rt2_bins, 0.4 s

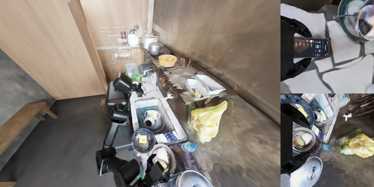R 264 -550 305, 73 39 -57, 48 -88 1, 94. L 302 448 10, 7 29 -96, 98 -22 1, 85. Camera 100 -596 1013, 14 72 -68, 98 -19 0

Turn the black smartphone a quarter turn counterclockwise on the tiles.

0 128 128 128 128 128 128 0 127 127 126 128 129 183 76
